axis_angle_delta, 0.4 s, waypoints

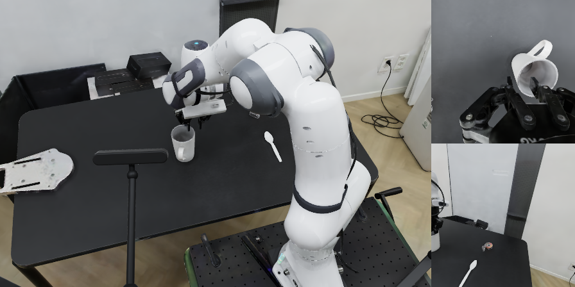R 542 175 156, 0 6 -100, 0 100 6, 37. Camera -356 381 1183, 60 -19 -77, -30 -95 0

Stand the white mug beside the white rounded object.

position: 0.3 0.3 -4.4; rotation: 1.00 0.04 0.00 0.6; gripper: 3.6
